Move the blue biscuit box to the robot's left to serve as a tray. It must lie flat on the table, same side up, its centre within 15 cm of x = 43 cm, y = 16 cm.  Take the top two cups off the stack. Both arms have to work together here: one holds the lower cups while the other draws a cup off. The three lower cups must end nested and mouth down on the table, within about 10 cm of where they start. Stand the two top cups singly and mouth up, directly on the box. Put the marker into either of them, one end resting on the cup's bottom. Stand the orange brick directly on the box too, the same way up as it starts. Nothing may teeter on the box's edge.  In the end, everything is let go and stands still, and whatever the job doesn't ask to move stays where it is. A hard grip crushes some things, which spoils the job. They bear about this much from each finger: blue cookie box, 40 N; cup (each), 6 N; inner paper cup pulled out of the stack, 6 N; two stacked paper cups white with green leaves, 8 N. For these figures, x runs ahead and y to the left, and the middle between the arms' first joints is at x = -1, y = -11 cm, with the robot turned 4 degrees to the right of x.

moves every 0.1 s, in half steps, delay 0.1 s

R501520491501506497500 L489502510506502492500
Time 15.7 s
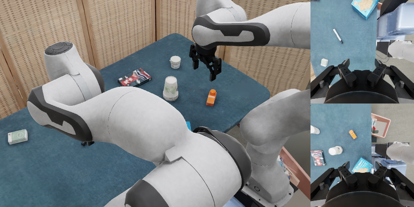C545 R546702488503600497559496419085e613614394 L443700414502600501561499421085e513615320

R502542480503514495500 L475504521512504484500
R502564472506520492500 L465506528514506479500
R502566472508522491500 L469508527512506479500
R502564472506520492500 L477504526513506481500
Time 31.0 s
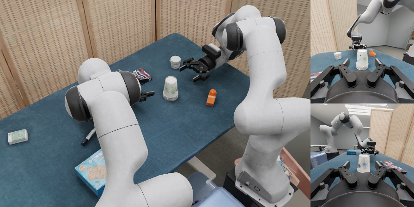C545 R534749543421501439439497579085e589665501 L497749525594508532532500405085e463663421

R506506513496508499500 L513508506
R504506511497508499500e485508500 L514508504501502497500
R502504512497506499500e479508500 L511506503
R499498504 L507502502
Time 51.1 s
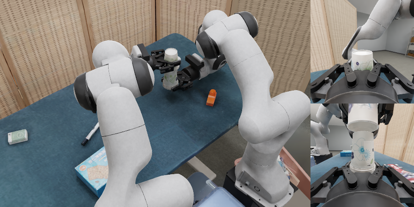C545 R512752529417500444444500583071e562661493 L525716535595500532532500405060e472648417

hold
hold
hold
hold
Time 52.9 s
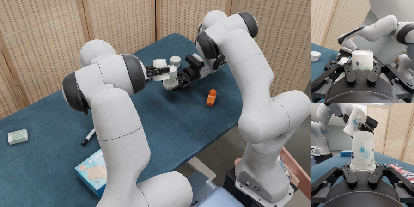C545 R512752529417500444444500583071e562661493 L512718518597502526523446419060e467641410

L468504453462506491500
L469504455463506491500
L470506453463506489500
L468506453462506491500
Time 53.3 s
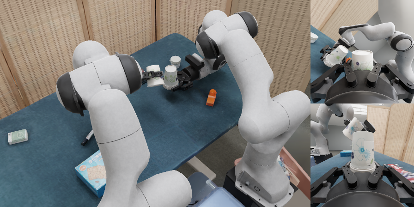C545 R512752529417500444444500583071e562661493 L506719509597502522516424437060e464638407

L469504455462506491500
L468502453463506491500
L468504453462504493500
L468506453461504496500
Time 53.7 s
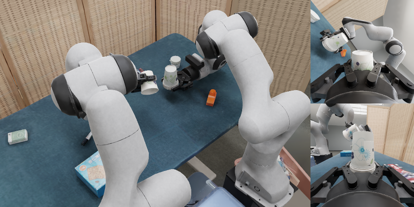C545 R512752529417500444444500583071e562661493 L499720499598500519508409460060e462637405

L470502453461506496500
L469502455463506495500
L467508456461504496500
L468504453461504496500
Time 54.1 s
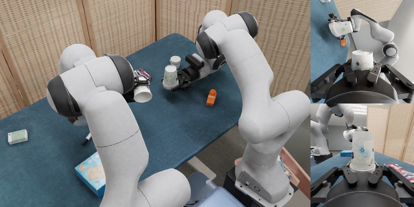C545 R512752529417500444444500583071e562661493 L493721490599502516504401487060e460635402

L470502453461506496500
L469504455461506496500
L467506456461504496500
L467504456463504495500
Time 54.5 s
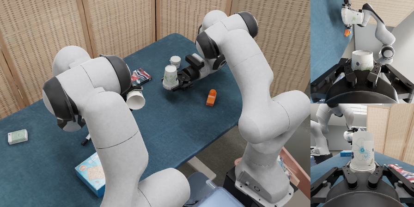C545 R512752529417500444444500583071e562661493 L487723481599503512501401516060e458634400

L468504453463506495500
L469504455461506496500
L469508455461504496500
L469510455461504496500
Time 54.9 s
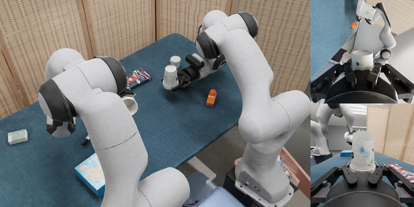C545 R512752529417500444444500583071e562661493 L480724472600502509498410543060e456634398

L469510455461506496500
L468512458461506496500
L468514460461506498500
L468516458462506500500
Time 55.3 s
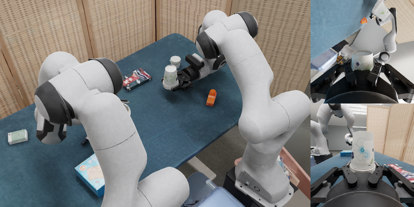C545 R512752529417500444444500583071e562661493 L474726463600501505497426567060e454635397

L468516458460506500500
L468516458460504500500
L468520460462504500500
L468522460462506500500
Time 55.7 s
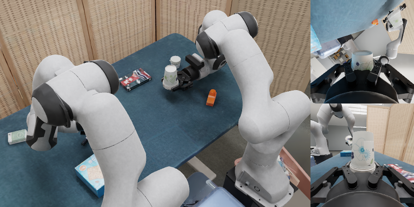C545 R512752529417500444444500583071e562661493 L468729454600502502499448585060e452637397

L468522460460506500500
L469522462460506500500
L480512477477502499500
L483510480481504500500
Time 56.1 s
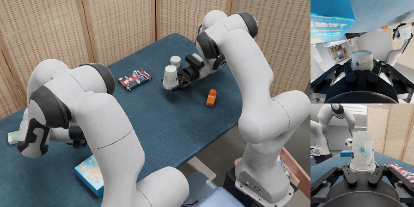C545 R512752529417500444444500583071e562661493 L463734446600502499502472596060e449639398

L485512480477504501500
L479514475477504499500
L484510484485502499500
L487508487487502500500
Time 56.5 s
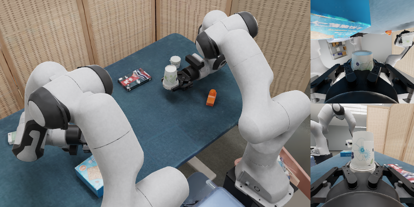C545 R512752529417500444444500583071e562661493 L460736442600502497503486599060e448641399

L491506490488502502500
L489506487487502500500
L489506487489504499500
L490508489489504499500
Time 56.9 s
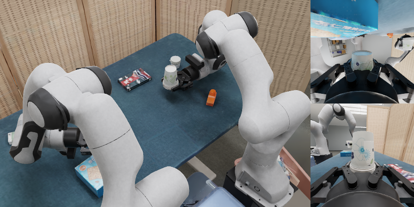C545 R512752529417500444444500583071e562661493 L458737440600502497503494600060e447642399

L488506489487502500500
L491504492492502501500
L494502496
hold
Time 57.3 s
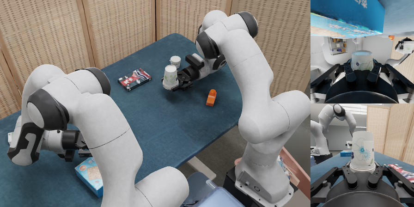C545 R512752529417500444444500583071e562661493 L457738438600502496504500600060e446643399

hold
hold
hold
hold
hold
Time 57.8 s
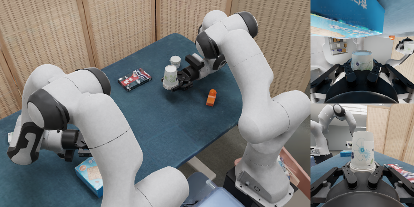C545 R512752529417500444444500583071e562661493 L457738438600502495505500600060e446644400

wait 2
L506516498
L510530497
L510530499
L508524499
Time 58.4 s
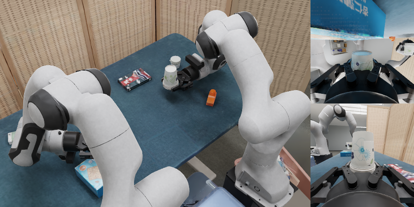C545 R512752529417500444444500583071e562661493 L458742437600502495505501600060e446645401

L505518503
L504520501
L506518500
L503514503
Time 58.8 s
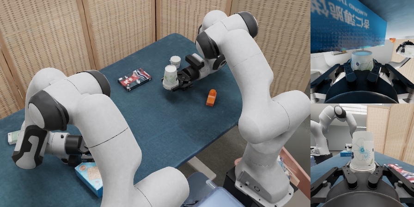C545 R512752529417500444444500583071e562661493 L459746437600502494506501600060e446647402

L501512504
L501510504
L501512502
L501514502
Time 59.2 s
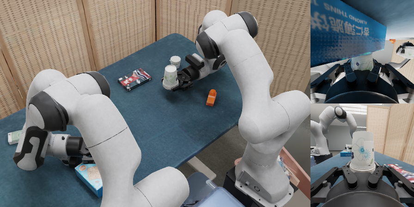C545 R512752529417500444444500583071e562661493 L459748437600502494506500600060e445649403

L501512502
L501506502
hold
L501500504500500500525
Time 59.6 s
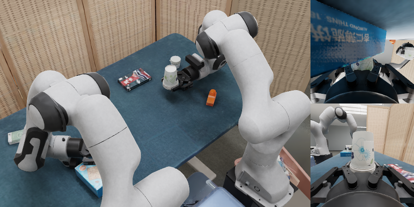C545 R512752529417500444444500583071e562661493 L459750437600502494506500600060e445650403

L503500501500500500525
L503500501500500500522
L500500500500500500513
hold
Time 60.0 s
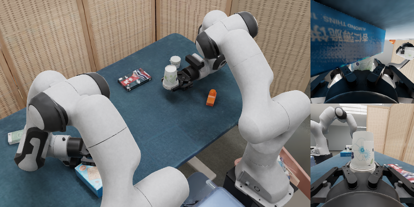C545 R512752529417500444444500583071e562661493 L459750437600502494506500600085e445650403

hold
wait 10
L481498500
L463496502
L438488503
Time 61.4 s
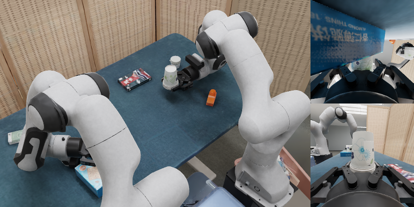C545 R512752529417500444444500583071e562661493 L458749438600502494506500600085e444651403

L430482504
L435468506502500499500
L442458510506500498500
L463450514520500498500
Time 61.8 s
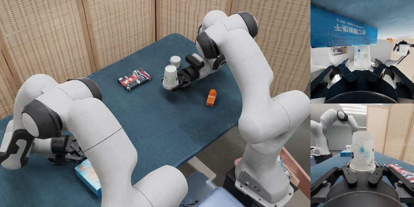C545 R512752529417500444444500583071e562661493 L445744438600502495505499600085e440653400

L480448515534498500500
L493444517538496500500
L497440518538496500500
L498444520537496498500
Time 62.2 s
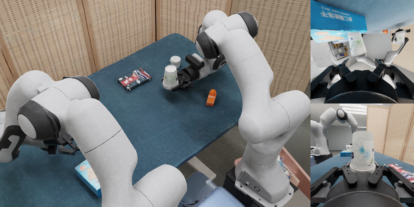C545 R512752529417500444444500583071e562661493 L440731442600503497503472596085e440648396

L499448521539496498500
L504456526539496498500
L507462527537496498500
L513470534538496500500
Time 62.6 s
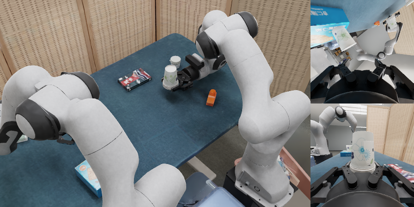C545 R512752529417500444444500583071e562661493 L440722446600502500501449586085e441643393

L516478537539496502500
L521486539539496502500
L524490543539496502500
L528500548539496502500
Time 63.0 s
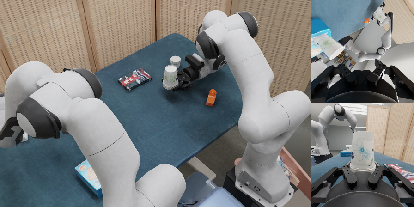C545 R512752529417500444444500583071e562661493 L444717454600503503500427568085e443640392

L531504551537496503500
L536508554537496503500
L536510554539496504500
L534510552539496504500
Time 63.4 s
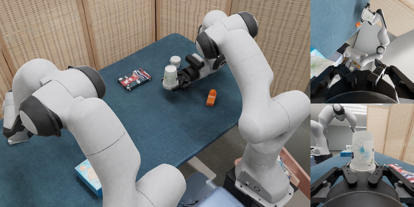C545 R512752529417500444444500583071e562661493 L450718465600504507501411545085e444640394

L534508552539496502500
L534510552539496502500
L534512554539496502500
L532512555539496502500
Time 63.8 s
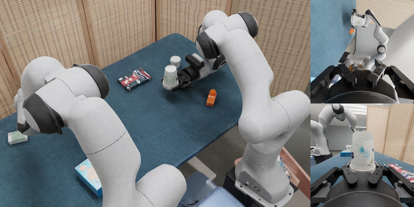C545 R512752529417500444444500583071e562661493 L458719475599505510503402518085e446640396

L532508555539496502500
L532510555537496505500
L532510555537496505500
L532510555538496507500
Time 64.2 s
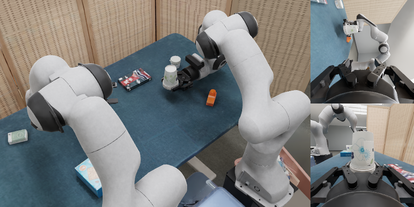C545 R512752529417500444444500583071e562661493 L465721486599504514506401490085e447642399

L532510555538496507500
L532510555538496507500
L532508555538498507500
L532512555538498507500
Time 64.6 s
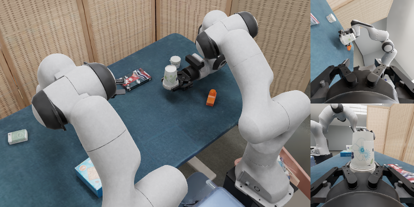C545 R512752529417500444444500583071e562661493 L473722498598505518512409460085e449645403

L532512555538496507500
L533510557538496507500
L533510557537496509500
L533508557537496509500
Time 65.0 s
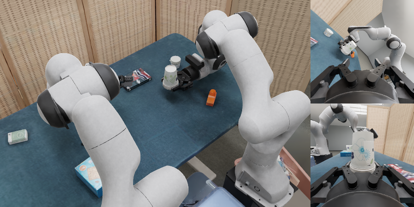C545 R512752529417500444444500583071e562661493 L479724507598506521517423439085e451648406

L532510555538496507500
L533512550538498507500
L535516550538498507500
L539516544538496507500
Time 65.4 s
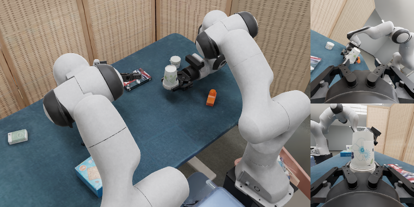C545 R512752529417500444444500583071e562661493 L486726518597506524523443421085e452651410

L543520541538496509500
L542526533537496509500
L543526528535496510500
L526518517521498506500
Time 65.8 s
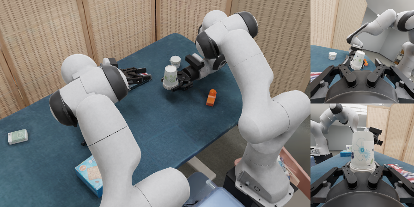C545 R512752529417500444444500583071e562661493 L495730525596505527527469409085e455655413

L523518512518498505500
L520516510521498506500
L527520512520496504500
L526516510516498503500
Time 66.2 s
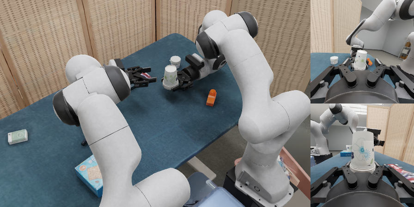C545 R512752529417500444444500583071e562661493 L502734527595506529530486406085e456657415

L516510510511498503500
L509508508509498503500
L511510507509498503500
L514510506509498501500
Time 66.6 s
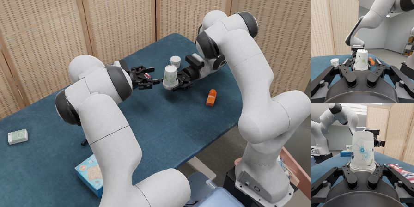C545 R512752529417500444444500583071e562661493 L504735528595506530530493405085e457657416

L513510506509498501500
L511510507509498501500
L506508506507498502500
L504504505
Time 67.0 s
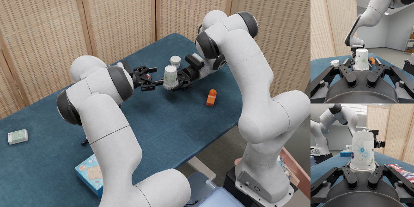C545 R512752529417500444444500583071e562661493 L506737529595506531531499405085e458658416

hold
hold
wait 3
L516504505501500496500
L531506511502500493500
